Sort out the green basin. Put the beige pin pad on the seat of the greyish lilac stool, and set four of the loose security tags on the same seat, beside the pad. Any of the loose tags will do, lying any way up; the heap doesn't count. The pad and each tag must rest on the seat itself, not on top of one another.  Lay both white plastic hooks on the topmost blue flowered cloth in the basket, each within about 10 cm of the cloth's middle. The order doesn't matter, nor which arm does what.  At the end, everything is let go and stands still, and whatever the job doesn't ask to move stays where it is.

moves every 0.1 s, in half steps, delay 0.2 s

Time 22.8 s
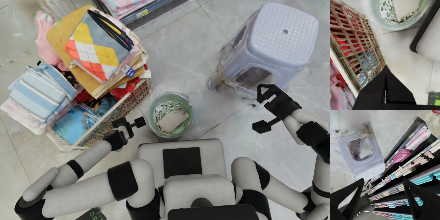C577 R590660306492569572420453537089e625679208 L453738283502597526538523411000e420633218

R533552545489514515500e501514516
R533556545489516515500e499516516
R529564542489516517500e499518516
R523572542487516515500e499518516
R519578542487516515500e499518518
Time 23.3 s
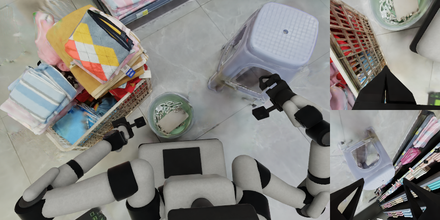C577 R597676317491576565432448552089e625682211 L453738283502597526538523411000e420633218

R511580539487514513500e496518520
R505586535485514513500e496520520
R496588530485514511500e494520520
R490590525485512509500e494520520
R478592522485510509500e492520519
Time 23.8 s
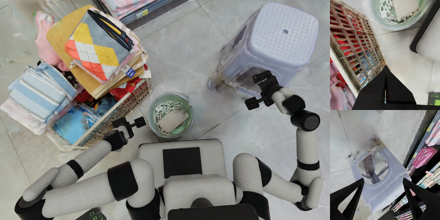C577 R599700326490584553446451568089e625687216 L453738283502597526538523411000e420633218

R471594518485508507500e492520521
R465590511488508505500e490518519
R457586507488506505500e489518519
R448584500488502505500e489518519
R442580496490502503500e487516519
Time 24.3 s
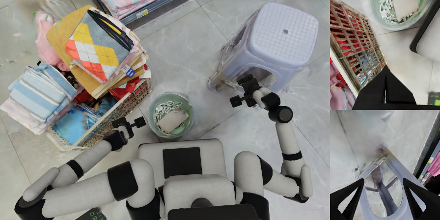C577 R590726328488591540453459578089e622692221 L453738283502597526538523411000e420633218

R438574491490502501500e487516519
R431568485490498501500e485516519
R429558483494496502500e487514517
R427554478496496500500e487512515
R426550474496496500500e485510515
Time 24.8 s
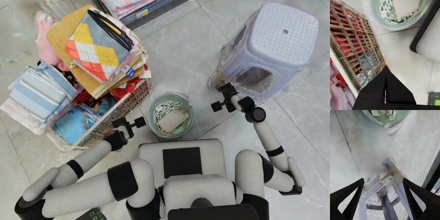C577 R573747323486595529452467582089e619696225 L453738283502597526538523411000e420633218

R424540470496494500500e485510515
R428532470498492500500e487508515
R428526468500492500500e487508513
R432522467500492500500e487506511
R434516465502492500500e487506511
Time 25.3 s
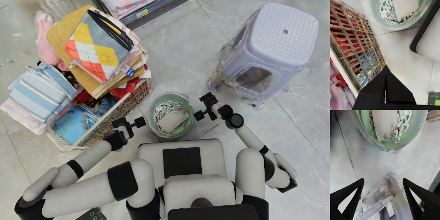C577 R553759313485596524447472580089e616698228 L453738283502597526538523411000e420633218

R440512467502492500500e489504511
R442508468502492500500e489504509
R448504472504492500500e489504509
R452500472504492502500e491502507
R460500473504494502500e494500506
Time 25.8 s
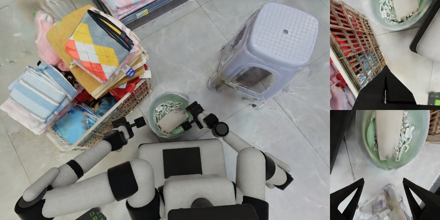C577 R537763302483596522440472575089e613700230 L453738283502597526538523411000e420633218

R466498477504494500500e494500506
R471498482504496500500e494502506
R477496488504496500500e496500506
R485498491e498500504
R490498497e498500502
